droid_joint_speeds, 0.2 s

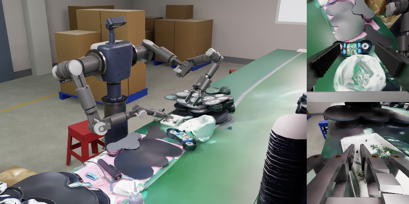R joints -72 95 25 -83 24 30 -10, 316 262 18, 30 86 -42, 95 -33 0, 13. L joints -157 -93 129 -51 -77 101 73, 555 76 233, -30 -56 -77, -88 47 1, 73. Camera 1333 -1481 873, -53 78 -34, 83 56 0

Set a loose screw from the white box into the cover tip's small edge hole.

[-0.05, 0.01, 0.03, -0.02, -0.08, 0.02, 0.02, 0.91, 0.00, 0.00, 0.00, 0.00, 0.00, 0.00, 0.00, 0.00]
